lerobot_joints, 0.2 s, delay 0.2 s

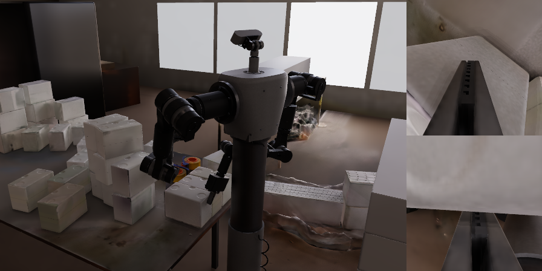R joints -86 97 24 -96 8 79 53, 149 113 139, 6 44 -90, 24 -88 -41, 0. L joints -113 -97 149 -76 -27 121 -114, 381 203 147, -36 31 -88, 69 -55 -47, 0. Camera -1026 1155 1064, 72 -61 -34, -65 -76 0
{"right_j1.pos": -86.4, "right_j2.pos": 97.2, "right_j3.pos": 24.1, "right_j4.pos": -96.1, "right_j5.pos": 7.6, "right_j6.pos": 78.9, "right_j7.pos": 52.9, "right_grip.pos": 0, "left_j1.pos": -113.5, "left_j2.pos": -96.7, "left_j3.pos": 149.4, "left_j4.pos": -76.2, "left_j5.pos": -26.9, "left_j6.pos": 120.6, "left_j7.pos": -113.6, "left_grip.pos": 0}

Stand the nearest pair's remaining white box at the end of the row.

{"right_j1.pos": -86.3, "right_j2.pos": 96.2, "right_j3.pos": 23.9, "right_j4.pos": -96.4, "right_j5.pos": 7.5, "right_j6.pos": 79.0, "right_j7.pos": 52.6, "right_grip.pos": 0, "left_j1.pos": -113.3, "left_j2.pos": -98.3, "left_j3.pos": 147.6, "left_j4.pos": -73.3, "left_j5.pos": -24.8, "left_j6.pos": 119.1, "left_j7.pos": -111.2, "left_grip.pos": 0}
